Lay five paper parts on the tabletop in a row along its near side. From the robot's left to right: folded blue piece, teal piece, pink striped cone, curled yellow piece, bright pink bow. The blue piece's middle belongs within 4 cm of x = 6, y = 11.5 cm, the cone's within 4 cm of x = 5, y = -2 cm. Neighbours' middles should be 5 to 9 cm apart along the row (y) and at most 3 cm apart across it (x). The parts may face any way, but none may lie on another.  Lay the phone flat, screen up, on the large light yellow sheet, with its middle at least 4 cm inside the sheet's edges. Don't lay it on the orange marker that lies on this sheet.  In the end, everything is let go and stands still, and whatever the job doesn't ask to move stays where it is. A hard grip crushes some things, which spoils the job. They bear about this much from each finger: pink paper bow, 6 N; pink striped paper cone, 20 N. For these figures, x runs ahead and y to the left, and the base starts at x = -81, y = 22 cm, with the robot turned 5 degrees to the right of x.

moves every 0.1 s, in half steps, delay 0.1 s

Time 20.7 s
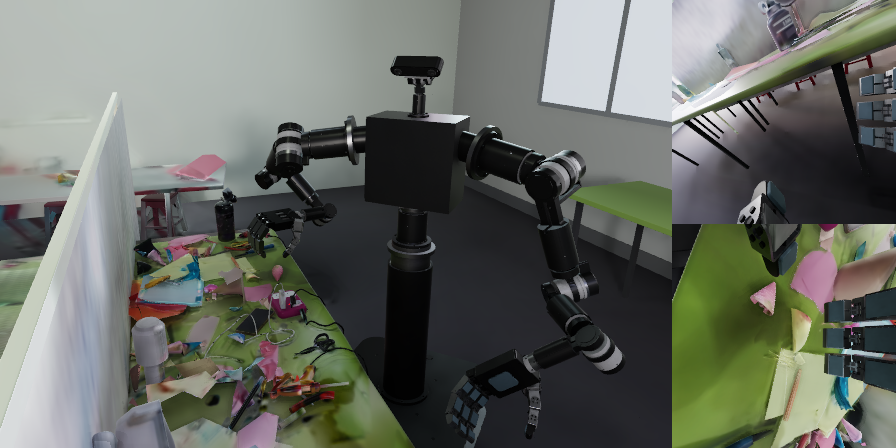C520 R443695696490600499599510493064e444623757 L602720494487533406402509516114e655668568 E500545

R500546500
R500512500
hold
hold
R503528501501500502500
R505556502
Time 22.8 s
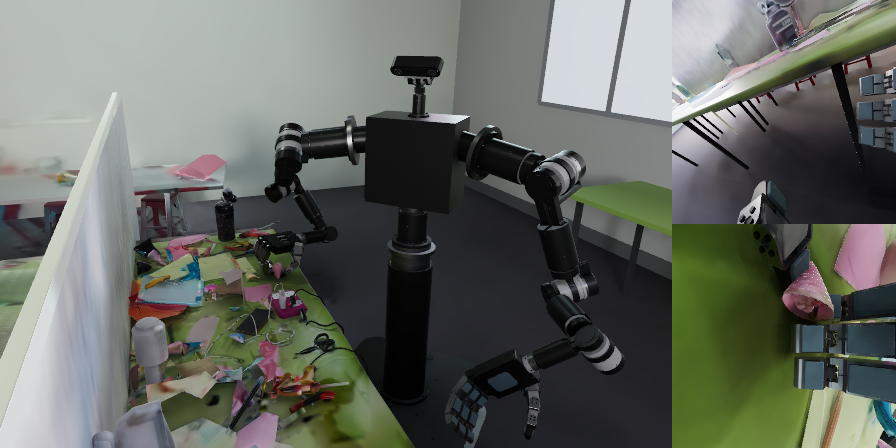C520 R442715696490599500599510493007e453635752 L601720494487533406402509517114e655668568 E500545

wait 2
R500490500
R500482500
R498464501
R500446500
R502466499
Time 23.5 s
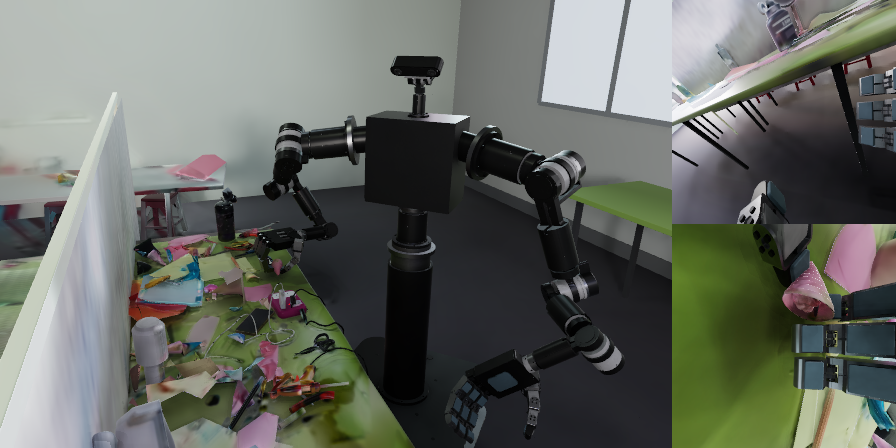C520 R442708697490599500599510492007e452633753 L601720494487533406402509517114e655668568 E500545

R500492500
hold
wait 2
R506500503500526500500
R514500508500552500500
R518502508499560498500
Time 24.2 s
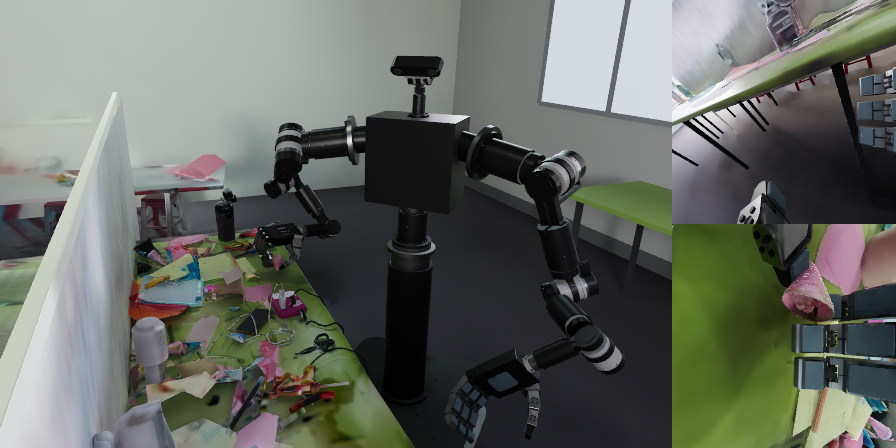C520 R443706697490599503595511469007e460635751 L601720494487533406402509516114e655668568 E500545

R518502508500560500500
R520500507499560498500
R522500506499560498500
R517502507500560500500
R519504506499558498500
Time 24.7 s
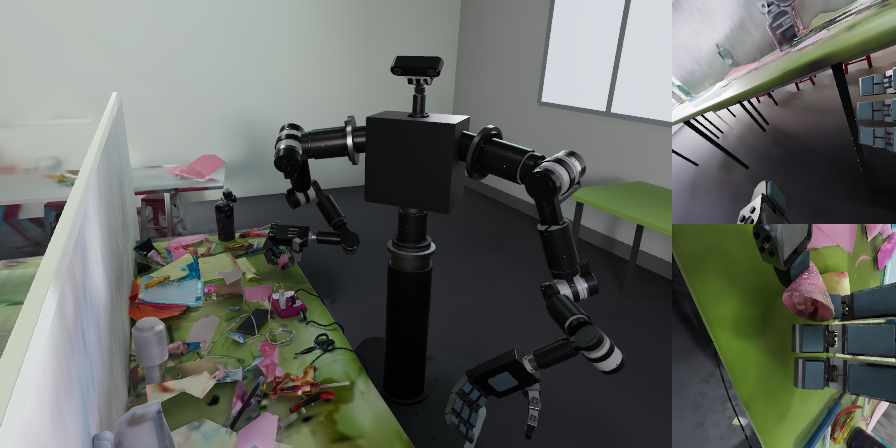C520 R447706700493599508563511424007e482644738 L601720494487533406402509517114e655668568 E500545

R519504506497558499500e576522434
R518506508498560501500e574518428
R517526507500548500500
R513544502499534498500
R506538503501516497500
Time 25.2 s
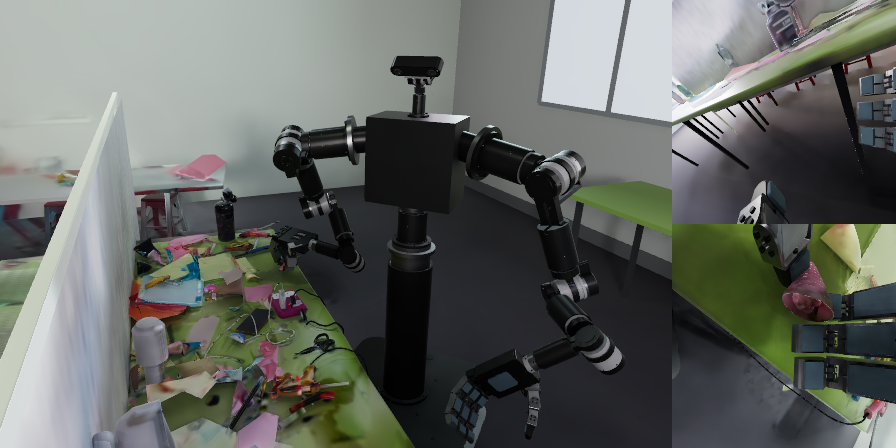C520 R450711701496599509527510404007e495650725 L601720494487533406402509517114e655668568 E500545

R503528501
R502514499500500500521e513498491
R502504499500502500521e513496495
R500500500500500500505
hold
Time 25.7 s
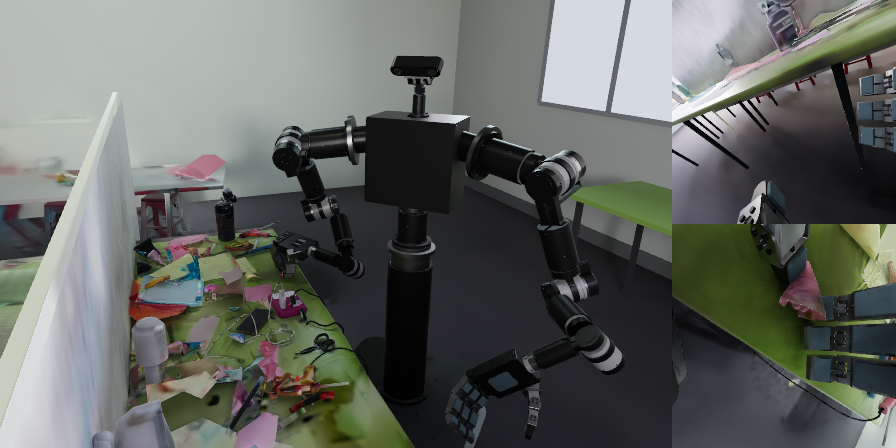C520 R450715701497599510525510404027e496651720 L601720494487533406402509517114e655668568 E500545

hold
hold
hold
R501496497500500500517
R502490495500500500517
R504490491500500500521
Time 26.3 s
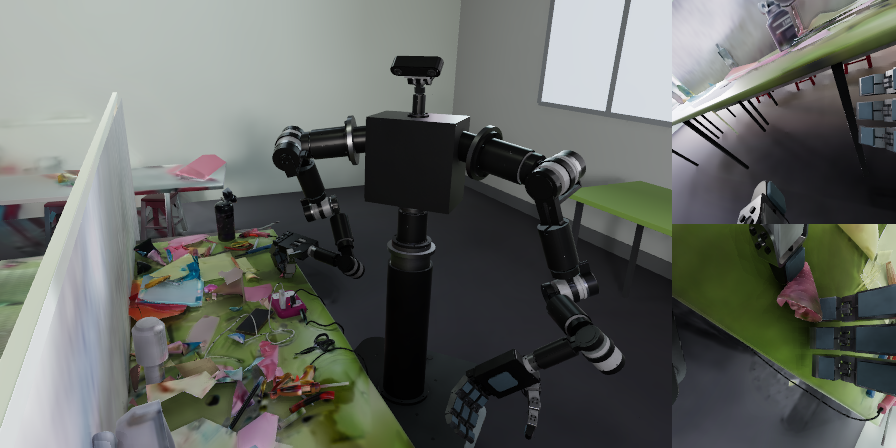C520 R451714701497599510525511404051e497651720 L601720494487533406402509517114e655668568 E500545

R505490488500500500516
R502494492
hold
hold
hold
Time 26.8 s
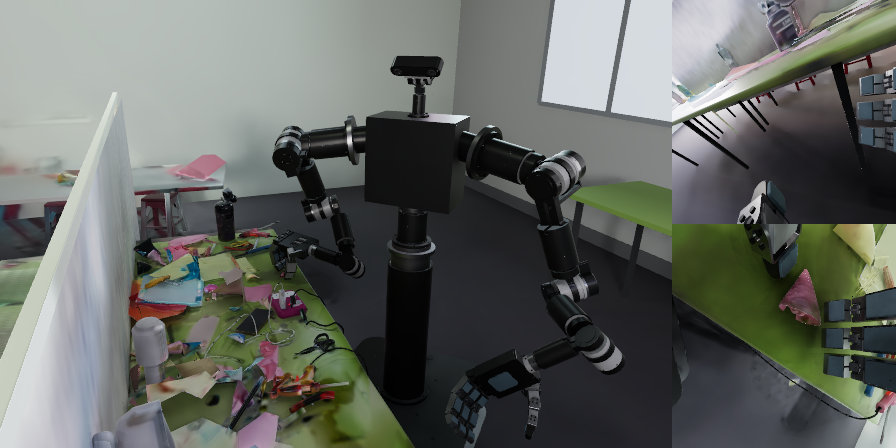C520 R451711699497599510526510404061e496650723 L602720494487533406402509516114e655668568 E500545

R500466500
R501434502
R492448498499478503500
R485470492498456501500
R480486493500446500500e475456580
R477496492503442501500e462454577
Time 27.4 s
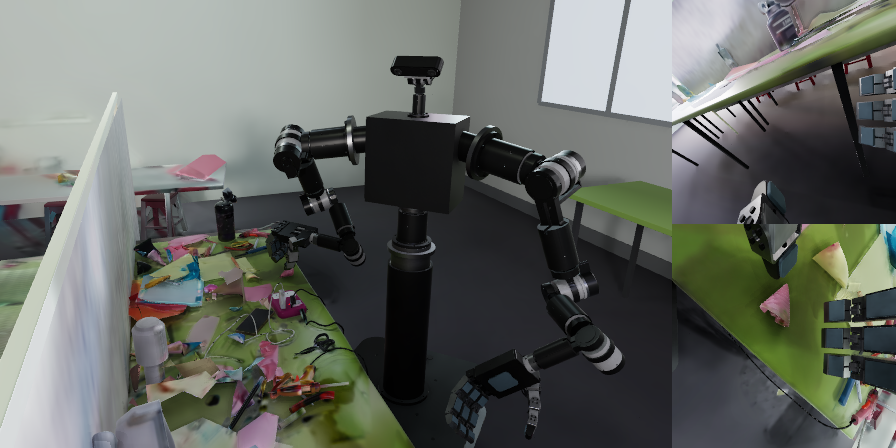C520 R448702698494599508554510417061e489643736 L602720494487533406402509516114e655668568 E500545

R477498492503440501494
R477498492500440500494
R477500492502440499500
R476500493503440501500
R476500490501438502496
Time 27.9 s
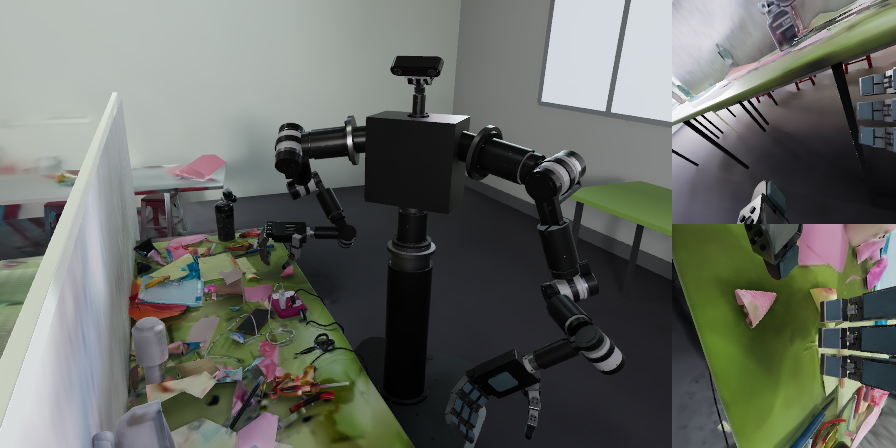C520 R443702695490599504591511459052e469632752 L602720494487533406402509517114e655668568 E500545

R475500491501438502500
R476500493503438501500
R476500493503440501500
R475500491501438502500
R474500489501438502500
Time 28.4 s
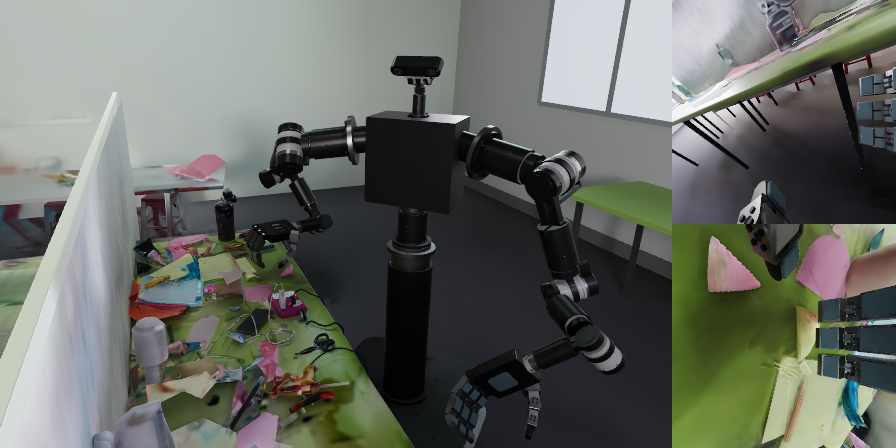C520 R437701692489599498598511515050e440621756 L601720494487533406402509517114e655668568 E500545

R475500491503438501494
R476500490501440502494
R475500491501440502500
R475500491501440502500
R475500488501440502500
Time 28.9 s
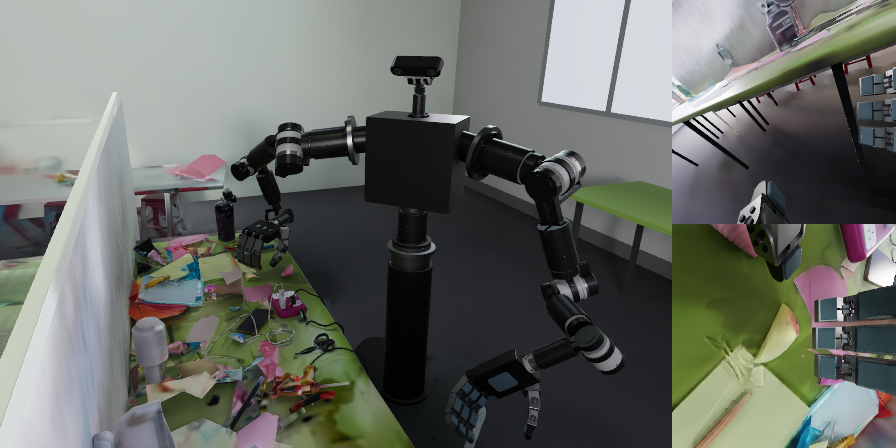C520 R432701690491599494578511561044e416613749 L601720494487533406402509517114e655668568 E500545

R473500488501438502500
R473500488501438502494
R475500488499440503494
R474502487499438503500
R475502488501440502500
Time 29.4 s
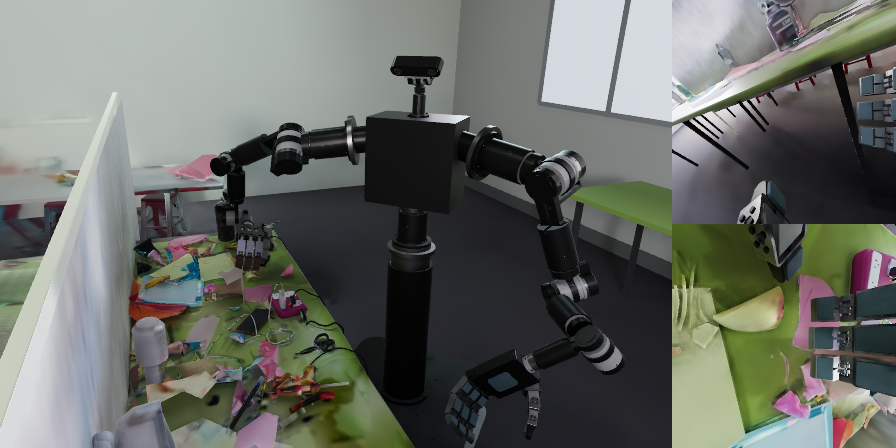C520 R425702687497599491527510596037e399609734 L601720494487533406402509517114e655668568 E500545

R474500489499440503496
R475500488499438503500
R477510487499442503500
R478518485499446503500
R485512490499470503500
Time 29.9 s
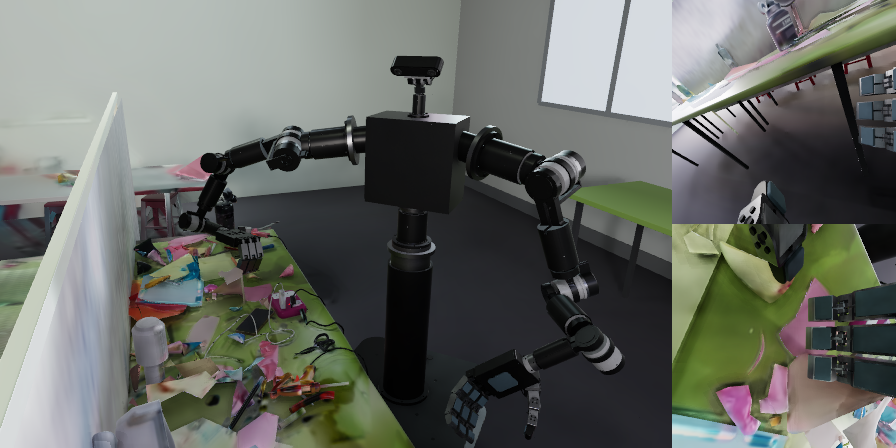C520 R420704685501600491477509597033e394613725 L602720494487533406402509516114e655668568 E500545

R496502493496492502500
hold
hold
B503495500
B505491500
B507487499
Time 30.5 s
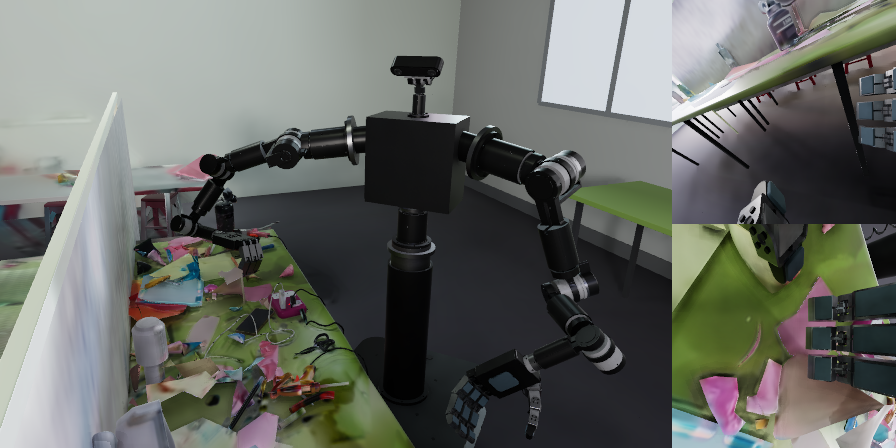C520 R418704684501599490475510596033e392616723 L601720494488533406402509516114e654668568 E500545

B508483500
B508482500
B507482500
B507482500
B507482500
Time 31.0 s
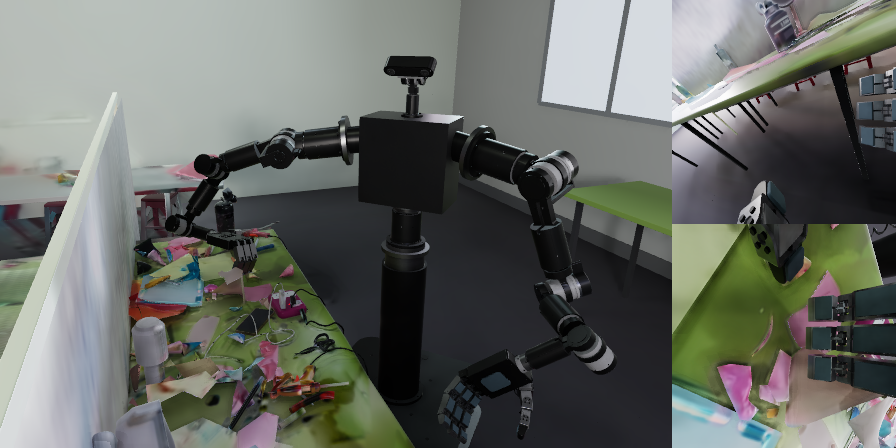C520 R413704684500599490475510596033e387616723 L596720494488533406402509516114e649668568 E500545

B506487500
B504491500
B502495500
hold
hold
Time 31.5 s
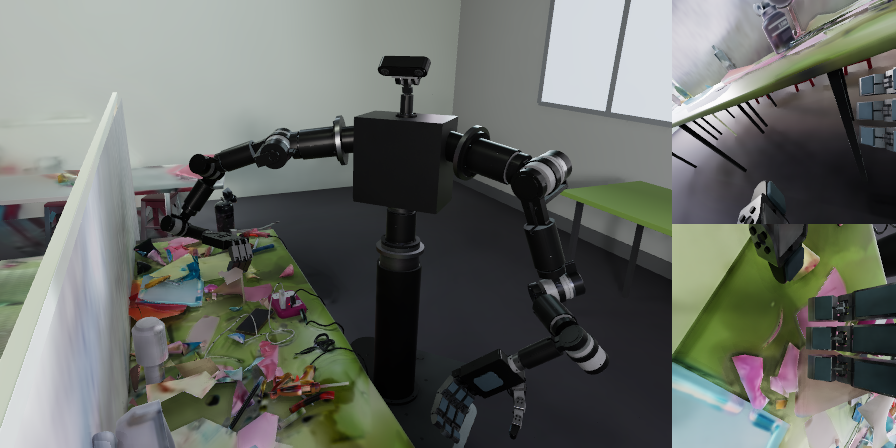C520 R409704684500599490475510596033e385618723 L592720494488533406402509516114e645668568 E500545

hold
R507520501501500497500
R514538504
R510546501
R504548500
R502528499
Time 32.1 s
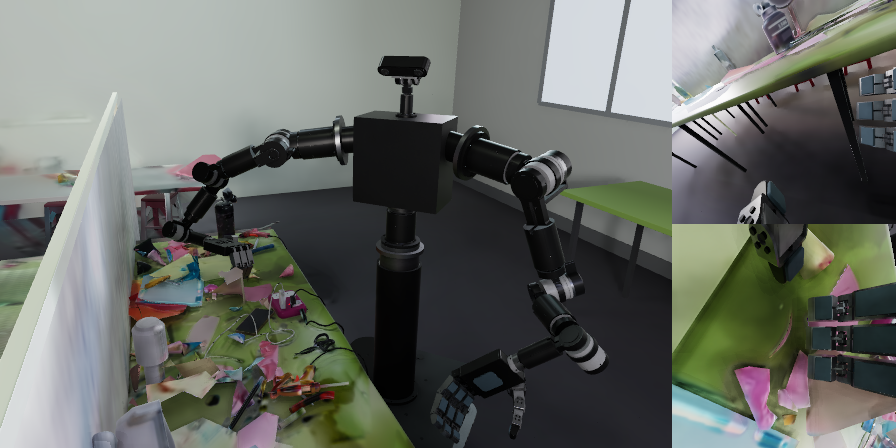C520 R411714685501599490475510596033e388625721 L592720494488533406402509516114e645668568 E500545

R502506499
hold
hold
R498502501
R498504501
R500506500
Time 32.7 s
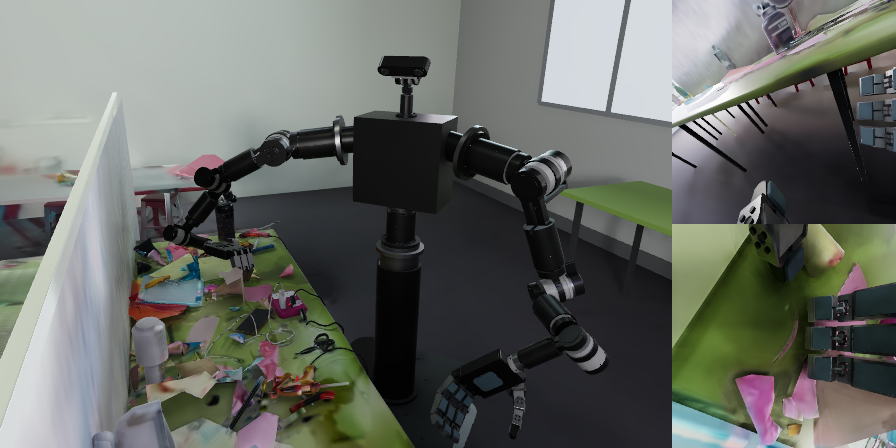C520 R410714685501599490475510596033e389629720 L592720494488533406402509516114e645668568 E500545

R500506500
R500500500
R500500500
hold
hold
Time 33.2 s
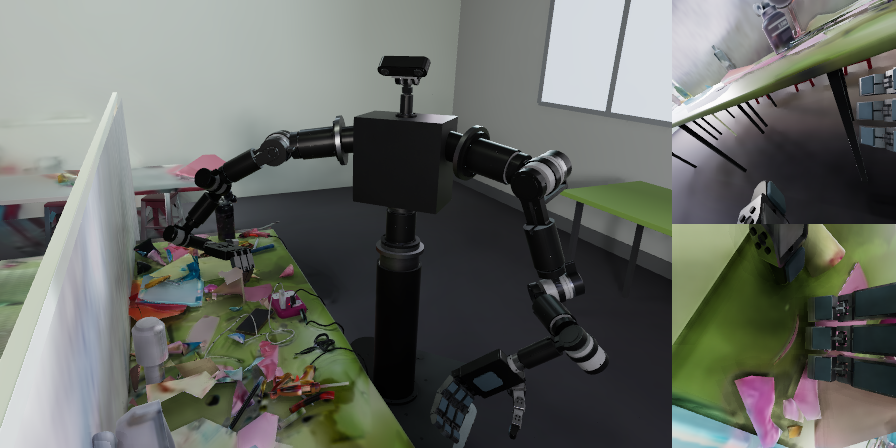C520 R411714685501599490475510596033e389629720 L592720494488533406402509516114e645668568 E500545

R507500505
R514500509
R516500512
R517500514
R521502514501494502500
R524502514501492502500
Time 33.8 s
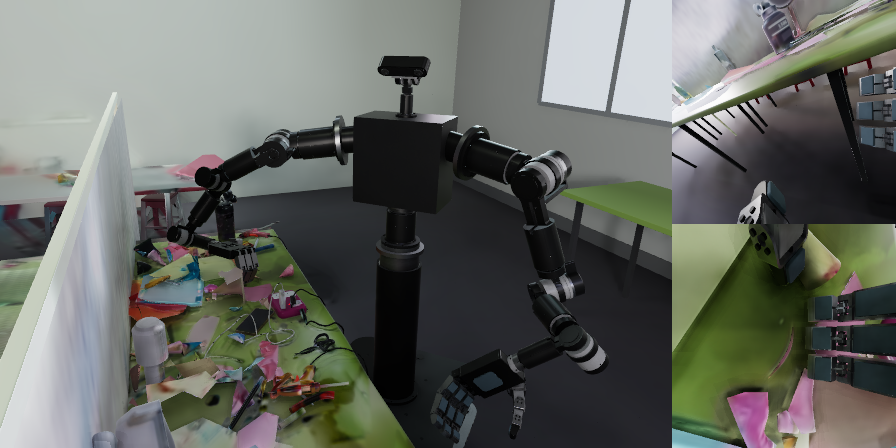C520 R416715687501599490473510596033e389627722 L592720494488533406402509516114e645668568 E500545

R525500516500490500500
R527500517502488499500
R529502521500488500500
R530502522500488500500
R531500524502486499500
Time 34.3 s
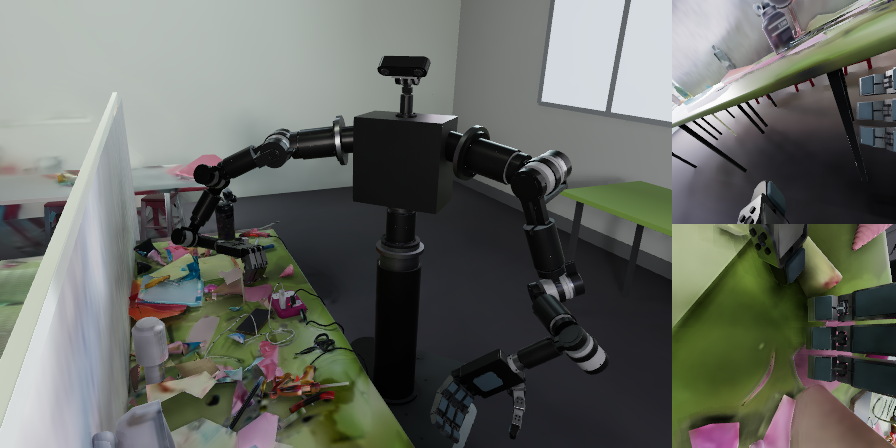C520 R424715692503599490462510592033e388624723 L592720494488533406402509516114e645668568 E500545

R529500525500486500500
R526502527500486500500
R526502527501486502500
R527500529501486502500
R523500531500486500500
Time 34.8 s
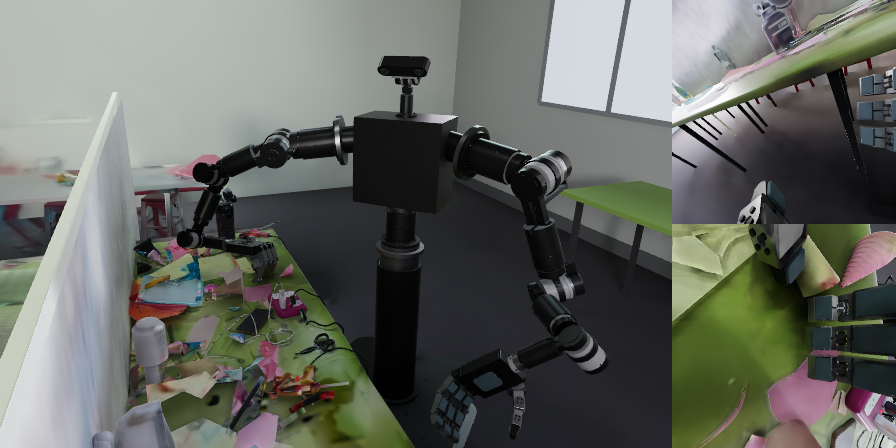C520 R431715699503599490451510587033e387622723 L592720494488533406402509516114e645668568 E500545

R522500532500486500500
R522502532502486499500
R518502529502488499500
R517500527500490500500
R512500523500492500500
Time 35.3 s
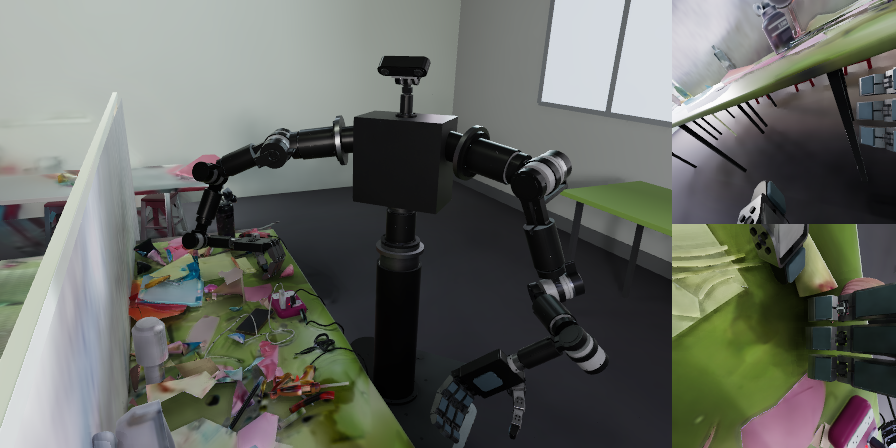C520 R437715707505599491441510580033e386621723 L592720494488533406402509516114e645668568 E500545

R510502522500492500500
R507502512
R504500507
R495492496
R491486487
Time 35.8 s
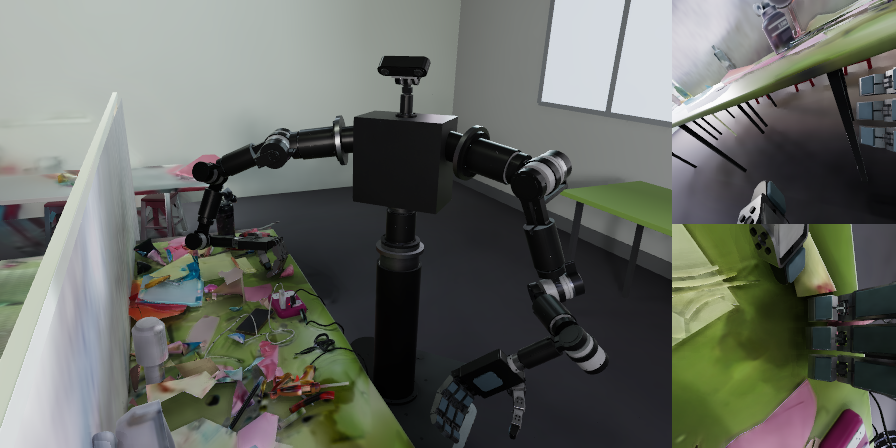C520 R438714709505599491438510578033e386620724 L592720494488533406402509516114e645668568 E500545

R493492490
hold
hold
hold
R489472463502506504500
R479442423501514506500
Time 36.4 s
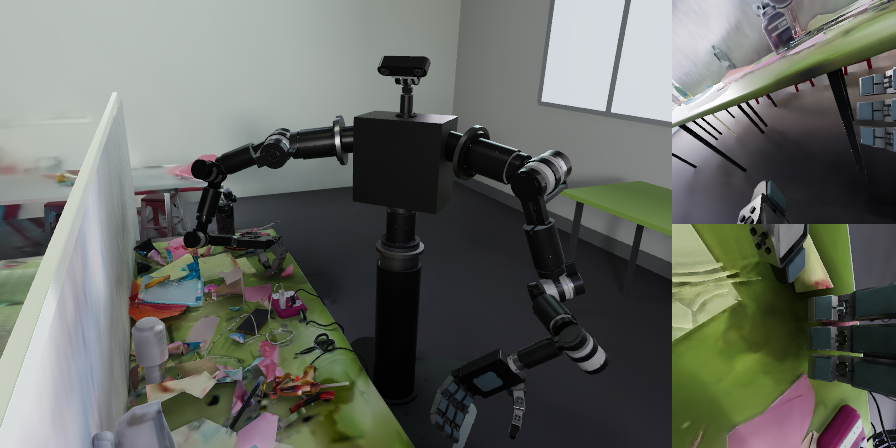C520 R437711705505600492439509579033e384616723 L592720494487533406402509517114e645668568 E500545

R489448401498516505500
R501468393501516506500
R511482387501528511500
R516486387500540513500
R518486390503548514500
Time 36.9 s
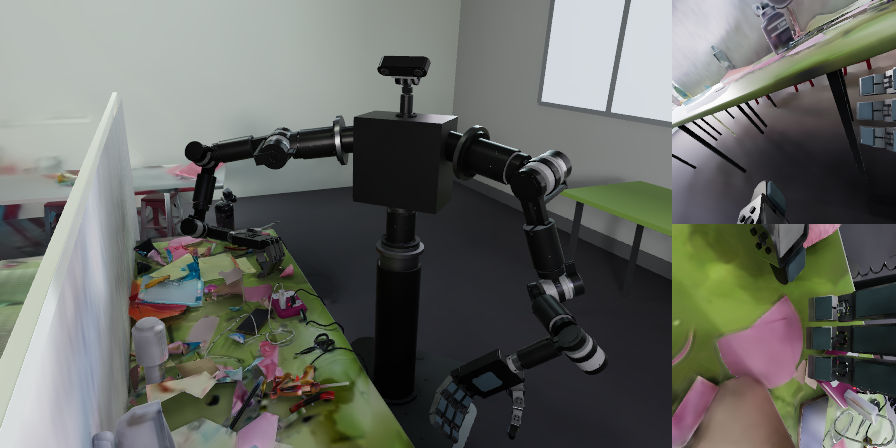C520 R438701673492599492464504593033e379603722 L592720494487533406402509517114e645668568 E500545

R517488393504552516500
R509488399506554515500
R499490407506554515500
R485496415506554515506
R482496421505554513506
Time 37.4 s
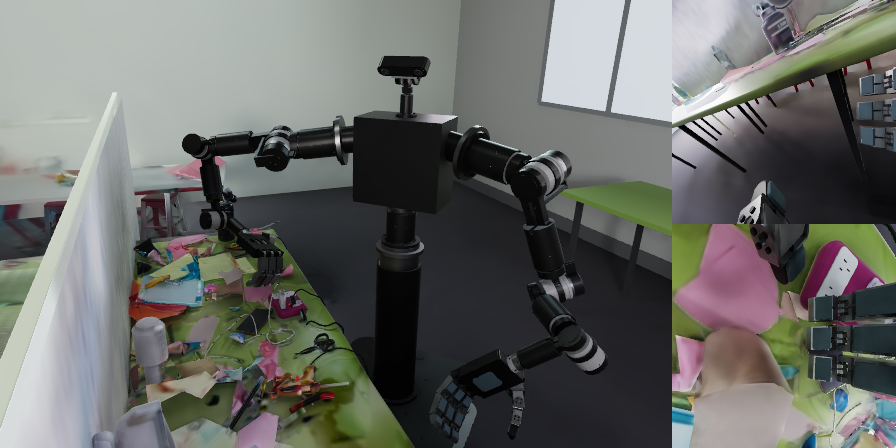C520 R437699649475597501508500600038e379599722 L592720494487533406402509517114e645668568 E500545

R472498428505556513500
R463502432505556513500
R449506439506554511500
R435508447505550509500
R424512469501536506505
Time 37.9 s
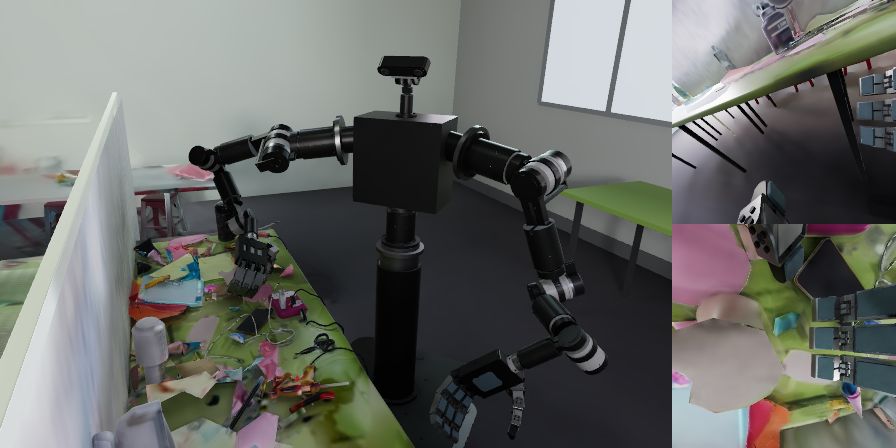C520 R424699630464592519553503585038e384611727 L592720494487533406402509517114e645668568 E500545

R419514485501526502505
R449506494502512504500
R488502500
hold
hold
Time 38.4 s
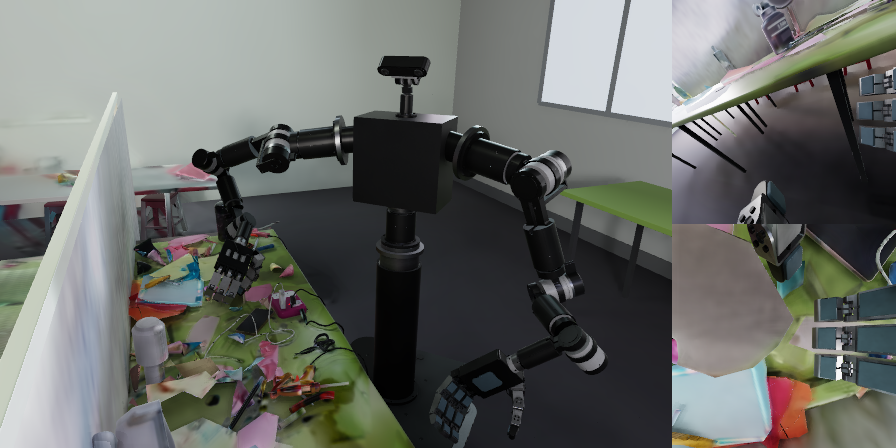C520 R414702628466591523563503578043e388616729 L592720494487533406402509517114e645668568 E500545

hold
R502526499
R503550501497500499500
R503550501
R502542499
R501530497
R498520496
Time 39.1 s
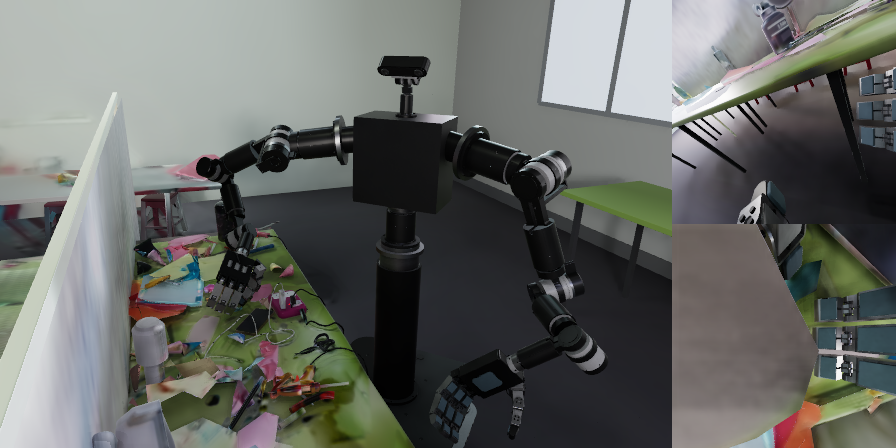C520 R414713628466591523563504578043e391622729 L592720494487533406402509517114e645668568 E500545

R495512496500500500489
R497510495500500500489
R498508496501500502493
R499506498500500500491
R499504498500500500493
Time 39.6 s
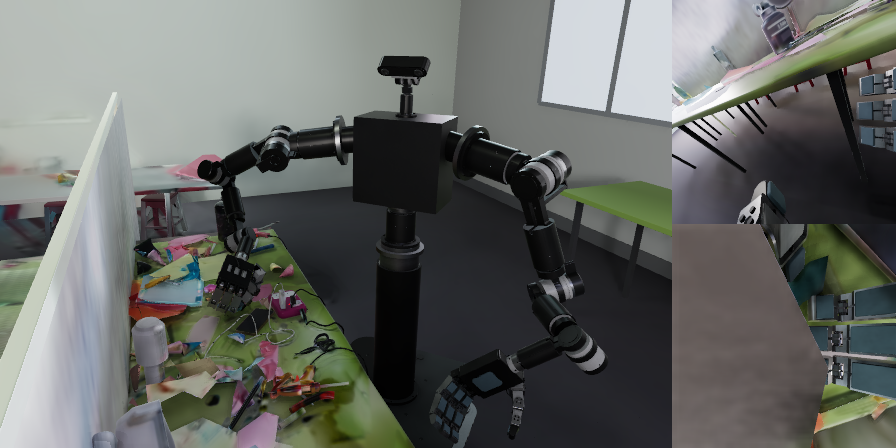C520 R414715628467592523563503578024e392625729 L592720494487533406402509517114e645668568 E500545

R497504499501500502491
R498504501500500500495
R500502500500500500493
R500500500500500500505
hold
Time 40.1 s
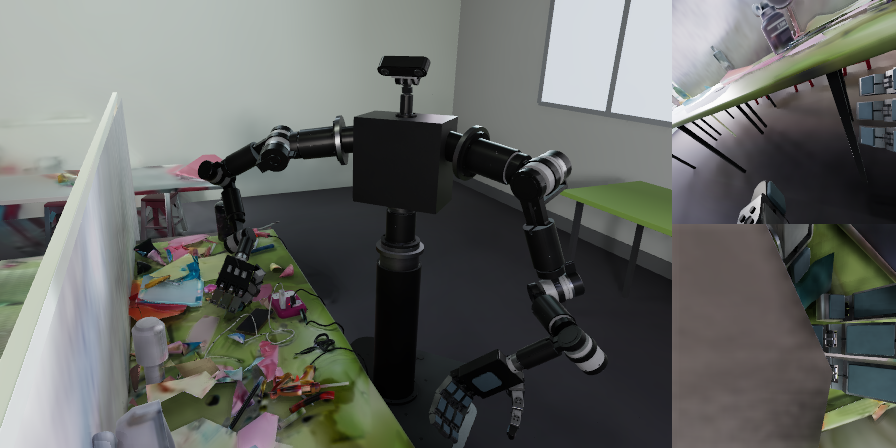C520 R414715628466591522563504578006e392625729 L591720494487533406402509517114e645668568 E500545

hold
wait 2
R500492500
R500482500
R498462501
R498446501
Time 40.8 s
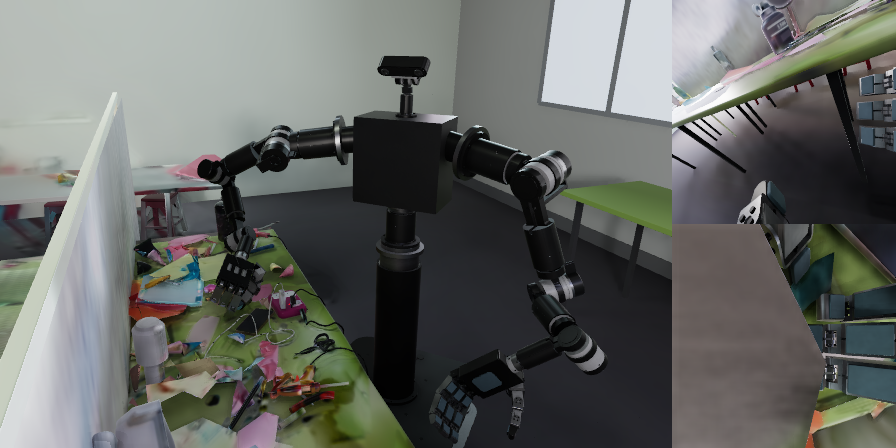C520 R414711628466591523563504578006e392623729 L591720494487533406402509517114e645668568 E500545

R500468500
R500494500
hold
hold
R526468481500498500500
R554438461
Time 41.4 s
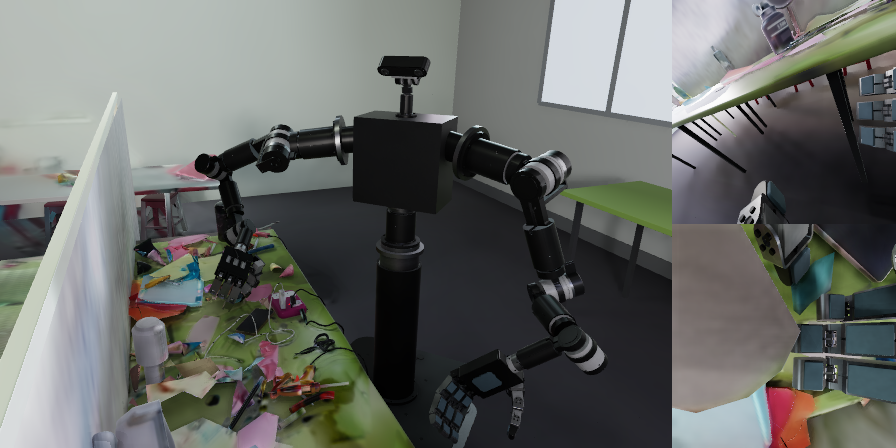C520 R415704627465591523562504578006e391620730 L591720494487533406402509517114e645668568 E500545

R577444490
R590454519
R585468543501506497500
R575480559501508497500
R564490572499508498500
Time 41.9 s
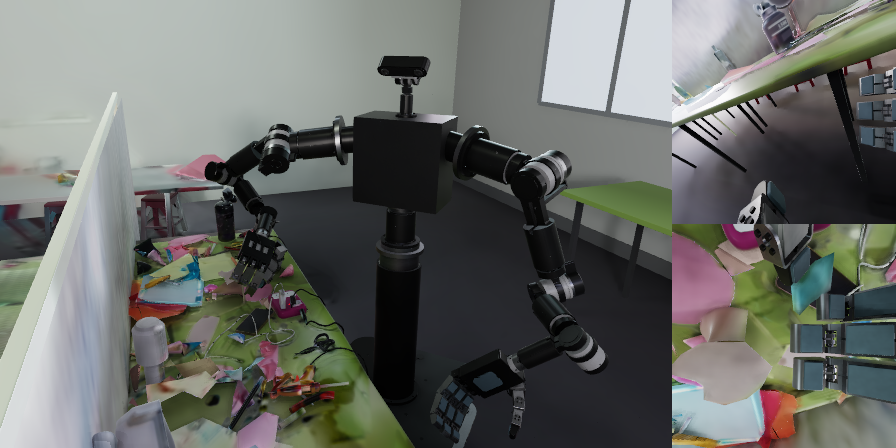C520 R436693631466591524564504577006e401626737 L592720494488533406402509516114e645668568 E500545

R552500579500510500500
R541510585500512500500
R536520587500512500500
R529530591501510502500
R527538592500510500500
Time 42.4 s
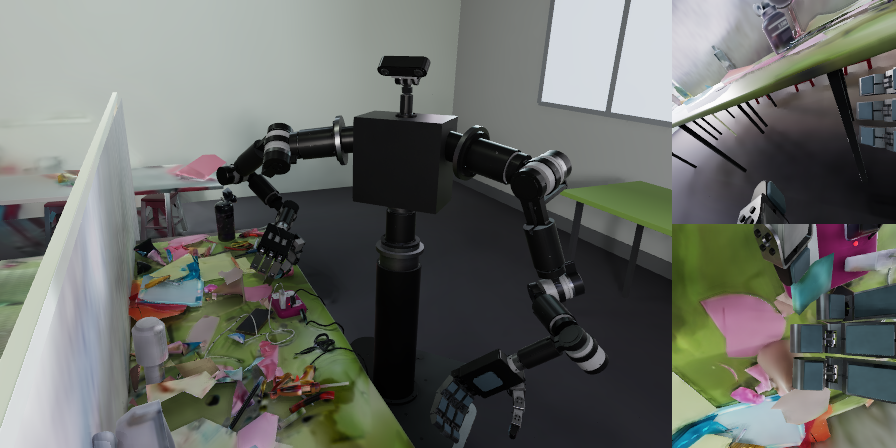C520 R447696654469591526571504570006e410624746 L592720494488533406402509516114e645668568 E500545

R523542592500510500500
R521544593501512502500
R523546592501512502500
R522548588500510500500
R524540569500508500500
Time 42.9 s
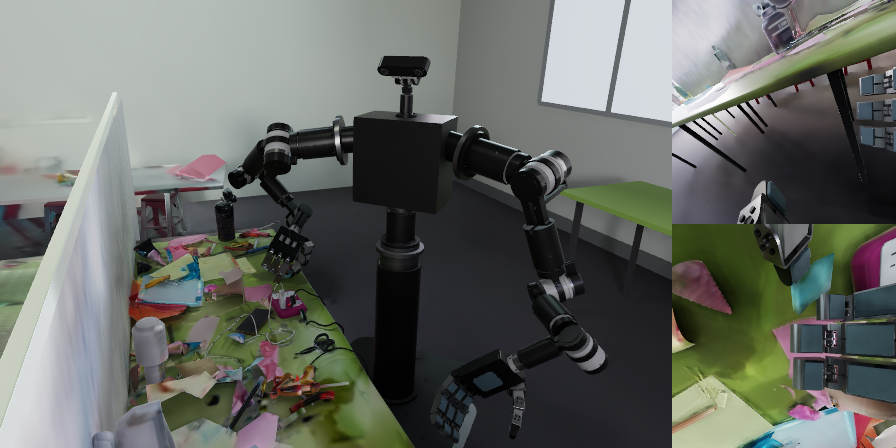C520 R453709678472591530578503563006e419624752 L592720494488533406402509516114e645668568 E500545

R521534555500508500500
R512528530500504500505
R504520507498500501505
R499508498498500501518
R501496497500500500518
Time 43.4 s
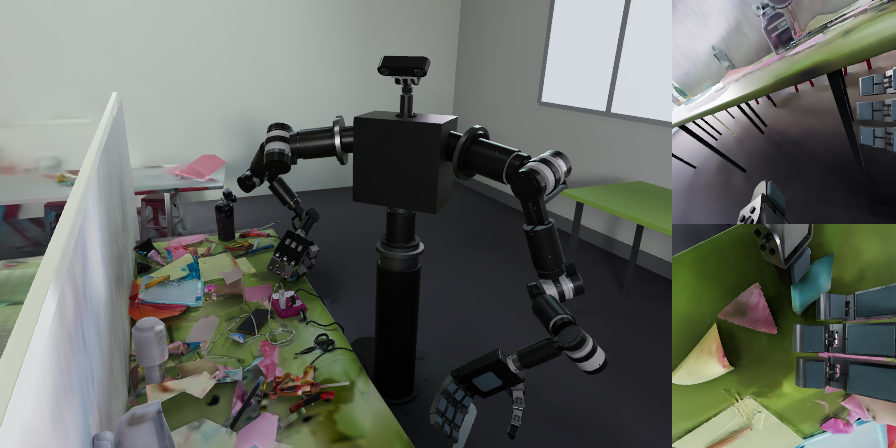C520 R456715686473591530580504560021e426626754 L592720494487533406402509517114e645668568 E500545

R504486503500500500521
R507480505500500500515
R505490504
hold
hold
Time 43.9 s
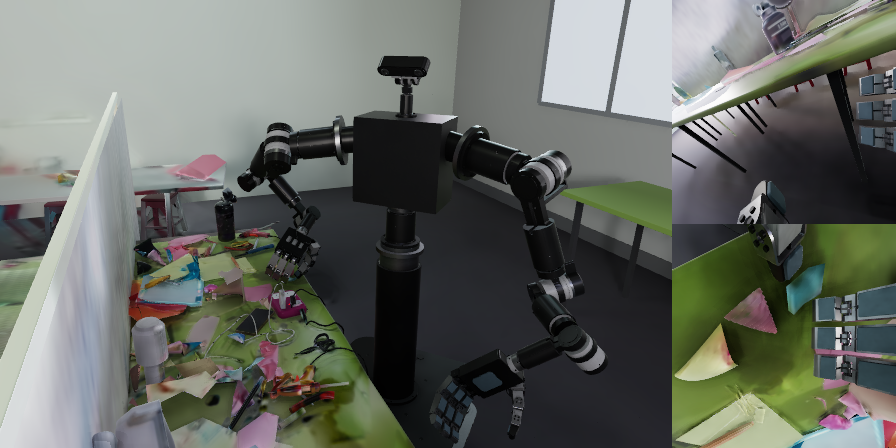C520 R457712687473591530580504560042e425623755 L592720494487533406402509517114e645668568 E500545

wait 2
R500460500
R500422500
R501398502
R500382500
R496382480500506500500
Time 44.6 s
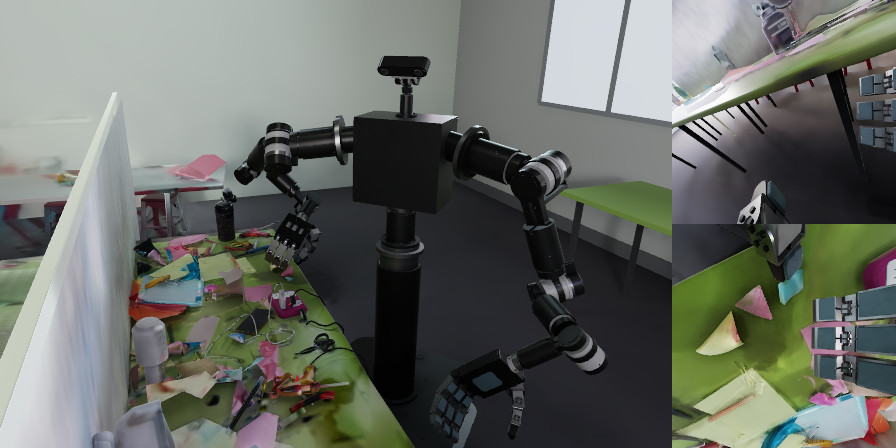C520 R457688686473591531580504559042e424616758 L592720494487533406402509517114e645668568 E500545

R490390460500512500500
R479426427500520500513
R473456396498528501513
R470482386499530503512
R470496382498532501509
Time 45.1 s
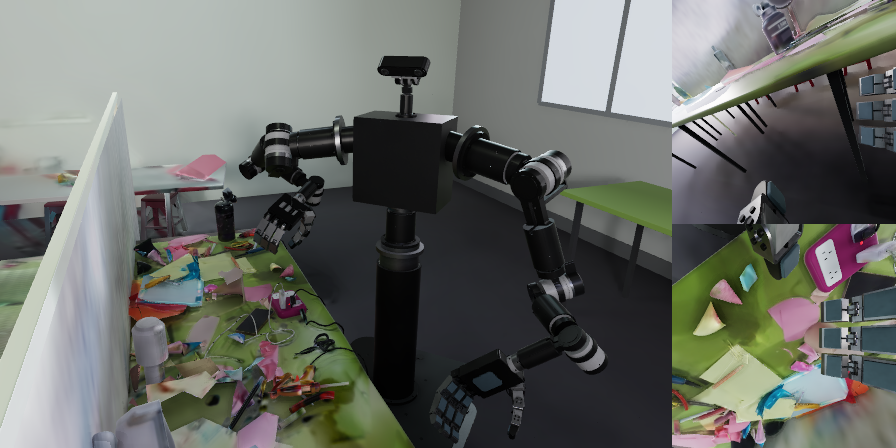C520 R450673662476590536591508541064e441621755 L592720494487533406402509517114e645668568 E500545

R470500378497534499512
R468502378496532502509
R470500378496532500511
R471498375496532500509
R471498377496532500511
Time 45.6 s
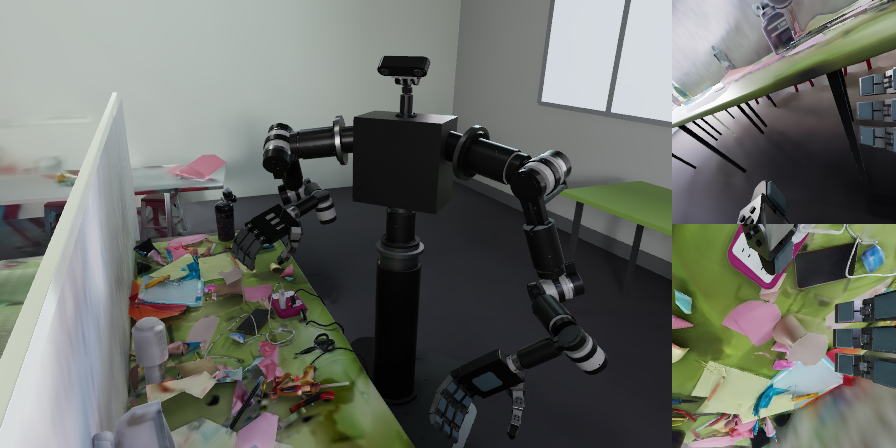C520 R440673630485590541599511512088e477646729 L592720494487533406402509517114e645668568 E500545

R470500378498532501509
R470500378498532501512
R470498378496532502509e508544306
R466506380497530504510e473538317
R464514385497530504508
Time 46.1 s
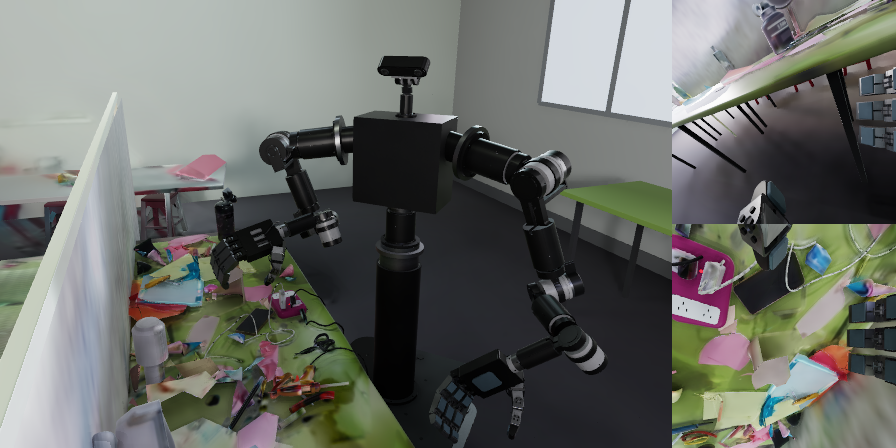C520 R432676598495590543598513483110e488658687 L591720494487533406402509517114e645668568 E500545

R474546414497522504506
R482572442499514503500e452512433
R491588475501508502500e452518474
R494596497
R496554502
